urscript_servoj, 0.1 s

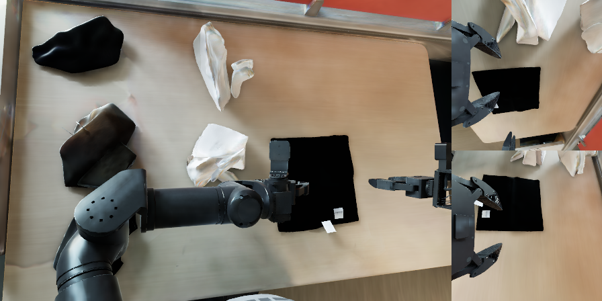R joints 92 -87 -75 -94 -91 56 12, 329 -514 118, 21 20 -96, 4 -98 -20, 92. L joints 118 162 87 -105 135 -1 58, 331 -177 115, 19 -46 -87, -10 -89 45, 92. Camera 306 194 919, 15 -24 -96, -4 -97 24
servoj([1.6012, -1.5168, -1.3168, -1.6421, -1.5841, 0.9733, 0.2013]) # right
rq_move(1) # right
servoj([2.0662, 2.8290, 1.5152, -1.8278, 2.3518, -0.0151, 1.0181]) # left
rq_move(1) # left

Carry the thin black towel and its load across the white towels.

halt
